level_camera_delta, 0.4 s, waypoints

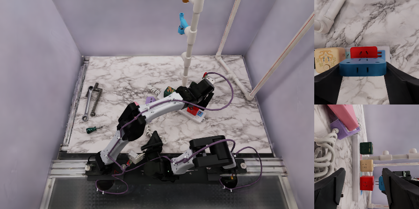R -21 859 297, -34 9 94, 13 -98 15, 63. L 213 822 489, 42 70 58, 80 1 -59, 65. Camera 968, 0 87 49, 100 0 0

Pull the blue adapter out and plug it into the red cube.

R500500500500500500501 L500504501500499501459
